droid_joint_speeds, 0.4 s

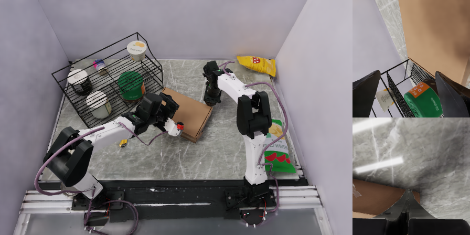R joints 16 128 103 -51 7 30, 443 -180 37, 27 -5 -96, -25 -97 -2, 0. L joints -40 91 54 0 5 90, 361 32 149, 56 -58 -58, -45 38 -81, 86. Camera -181 21 963, 51 -3 -86, -2 -100 2

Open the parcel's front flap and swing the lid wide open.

[0.06, -0.18, -0.27, -0.02, -0.02, 0.19, 1.00, 0.00, 0.00, 0.00, 0.00, 0.00, 0.00, 0.00]
